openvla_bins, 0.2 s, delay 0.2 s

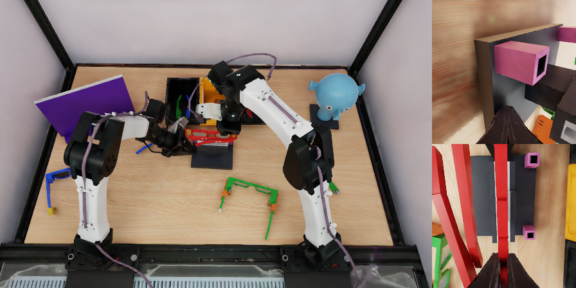R 24 -38 959, -18 48 86, 5 -87 50, 7. L -80 24 1069, 77 37 52, 63 -35 -69, 0. Camera 964, 1 -50 -87

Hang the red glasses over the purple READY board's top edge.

130 133 114 157 116 97 0 116 118 114 132 131 129 0
